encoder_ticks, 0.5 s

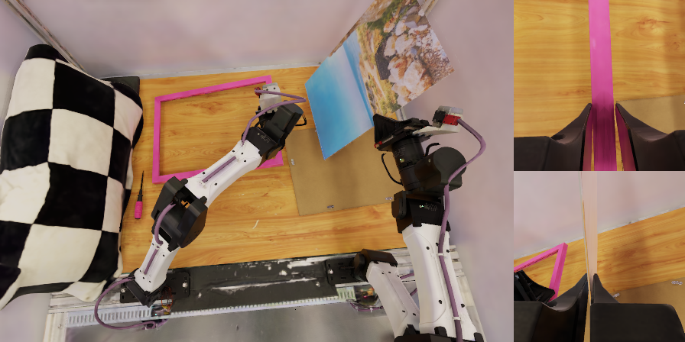R joints -14 54 37 15 -16 24, 356 -329 285, 100 4 -2, 3 -91 -42, 3. L joints -47 135 115 -22 -33 -38, 469 -91 100, 81 -8 -57, 1 -99 16, 21. Camera 59 -8 844, 32 -2 -95, -8 -100 -1
1892,2659,2475,2223,1865,2320,3,1514,3589,3353,1799,1677,1614,21

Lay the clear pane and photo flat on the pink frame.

1892,2659,2475,2223,1865,2320,0,1501,3710,3403,1798,1604,1655,0
